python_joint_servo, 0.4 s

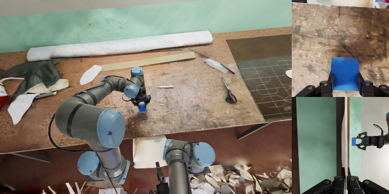R joints 77 -136 -134 -91 70 90, -5 -67 -30, 99 14 2, -2 0 100, 4. L joints -107 -103 -113 -68 83 155, 372 10 64, -29 -4 -96, -14 99 1, 44. Camera -128 -5 1039, 51 -1 -86, -6 -100 -2
right.servo_j([1.336, -2.369, -2.330, -1.586, 1.224, 1.566])
right.gripper.move(0.004)
left.servo_j([-1.875, -1.795, -1.979, -1.180, 1.444, 2.707])
left.gripper.move(0.044)

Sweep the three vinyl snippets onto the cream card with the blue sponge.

right.gripper.move(0.000)
left.servo_j([-1.689, -1.949, -1.770, -1.215, 1.412, 2.571])
left.gripper.move(0.004)
